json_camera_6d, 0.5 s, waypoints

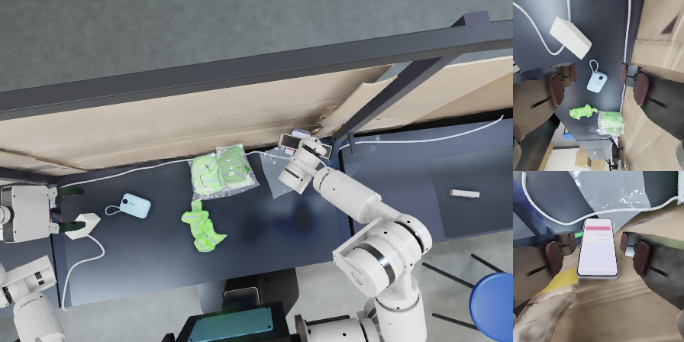R 154 -97 1364, 1 -8 100, -96 -30 -1, 101. L -616 129 1254, 20 5 98, -5 -100 6, 102. Camera 1446, 0 -8 -100
{"right": {"position": [0.154, -0.097, 1.364], "rotation": [-0.296, 0.952, 0.082, -0.955, -0.296, -0.013], "gripper": 0.101}, "left": {"position": [-0.616, 0.129, 1.254], "rotation": [-0.978, 0.059, 0.201, -0.049, -0.997, 0.057], "gripper": 0.102}}

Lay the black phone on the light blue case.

{"right": {"position": [0.154, -0.099, 1.387], "rotation": [-0.295, 0.952, 0.081, -0.955, -0.295, -0.013], "gripper": 0.100}, "left": {"position": [-0.616, 0.129, 1.254], "rotation": [-0.978, 0.059, 0.201, -0.048, -0.997, 0.057], "gripper": 0.101}}
